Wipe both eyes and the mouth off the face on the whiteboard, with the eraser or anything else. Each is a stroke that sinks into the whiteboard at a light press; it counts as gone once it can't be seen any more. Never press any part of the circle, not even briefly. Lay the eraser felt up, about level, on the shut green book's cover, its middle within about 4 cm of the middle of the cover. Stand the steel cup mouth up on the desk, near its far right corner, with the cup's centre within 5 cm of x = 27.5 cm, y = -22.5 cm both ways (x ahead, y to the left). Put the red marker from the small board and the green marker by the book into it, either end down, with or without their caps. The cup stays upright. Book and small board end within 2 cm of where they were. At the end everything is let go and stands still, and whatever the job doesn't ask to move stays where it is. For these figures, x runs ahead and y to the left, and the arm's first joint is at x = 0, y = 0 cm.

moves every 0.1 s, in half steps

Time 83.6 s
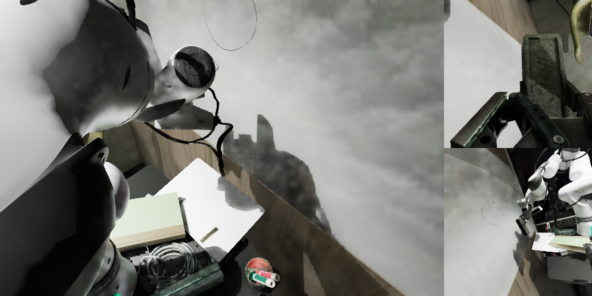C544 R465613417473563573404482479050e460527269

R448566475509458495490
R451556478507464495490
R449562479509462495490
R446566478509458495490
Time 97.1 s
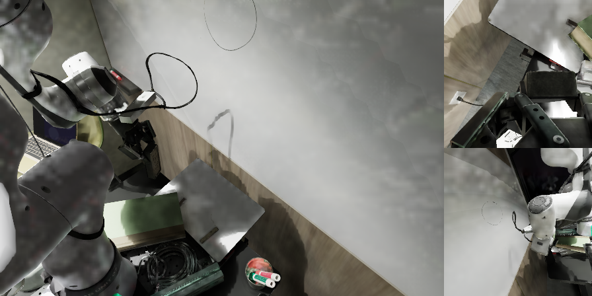C544 R444662402544588482470496405050e415517333

R504460466493474554490
R504464471495472553490
R505462479497472553490
R504464483499470552490e653504413
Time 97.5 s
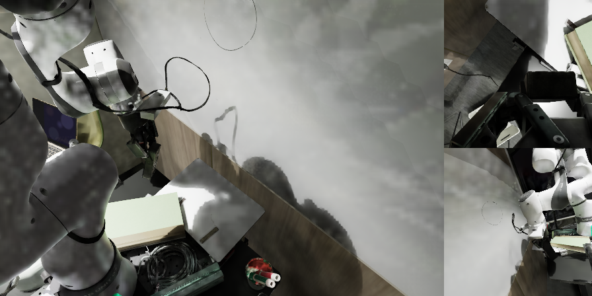C544 R446657398522596484485487402050e438513323

R508466482498470550490e643514416
R508468477496470551490
R504470477496470551490
R501472476496470551490
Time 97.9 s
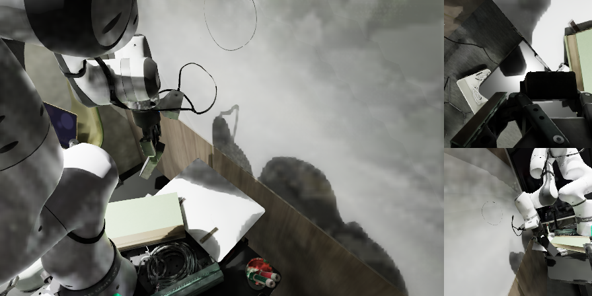C544 R449654395502599484504484401050e455515314

R501472474497472553490
R500474472497474553490
R502474471498474555490
R505476468498476555490
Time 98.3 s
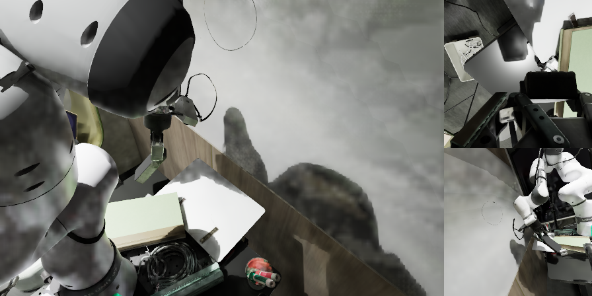C544 R450653389480596481522485404050e469521305

R506480466498478555490
R506484459498480555490
R504488455496480557490
R503494447496482557490
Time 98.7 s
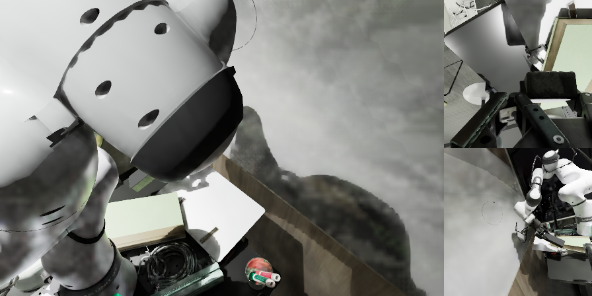C544 R451654381459588475537491407050e480529298

R503500441496484557490
R503508435496486557490
R503512430496486557490
R503504454500492543490
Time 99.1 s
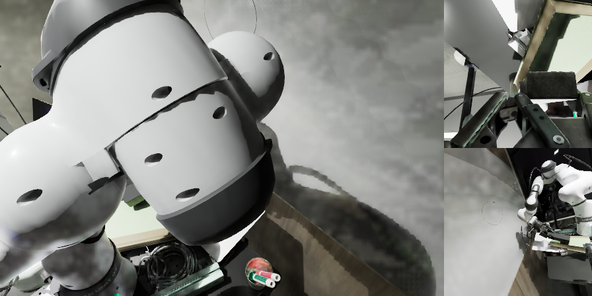C544 R450658369439573469545500411050e489538293

R506506455499492541490
R509506451498492539490
R514506458498492533490
R516516468498494529490
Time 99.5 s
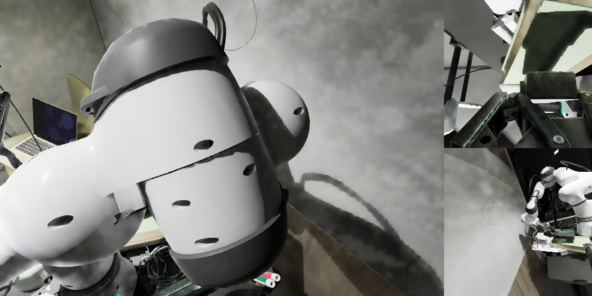C544 R449661361427560466548509413050e495545289

R517522478498494522490
R518526485498494516490
R520526486496494512490e531552503
R524522489497494510490e526546501
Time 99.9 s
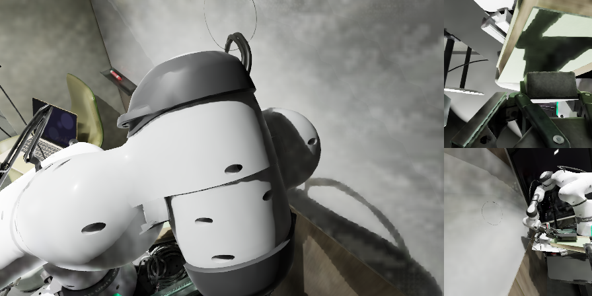C544 R447665357422552465548513413050e499552289

R524518491498496507490
R526512496
R527512498
R528514500
